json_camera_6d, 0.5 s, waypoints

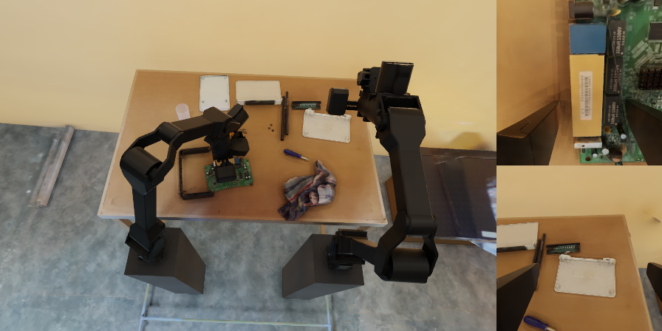R 284 -175 768, 2 -41 91, 100 6 1, 86. L -86 -4 982, -3 46 89, 21 87 -44, 49. Camera 890, 2 -46 -89
{"right": {"position": [0.284, -0.175, 0.768], "rotation": [0.059, -0.911, -0.408, 0.998, 0.060, 0.010], "gripper": 0.086}, "left": {"position": [-0.086, -0.004, 0.982], "rotation": [0.978, -0.170, 0.122, 0.207, 0.874, -0.440], "gripper": 0.049}}

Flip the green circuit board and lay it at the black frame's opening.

{"right": {"position": [0.284, -0.175, 0.768], "rotation": [0.060, -0.911, -0.408, 0.998, 0.061, 0.010], "gripper": 0.086}, "left": {"position": [-0.085, -0.003, 0.981], "rotation": [0.979, -0.168, 0.119, 0.203, 0.874, -0.442], "gripper": 0.000}}
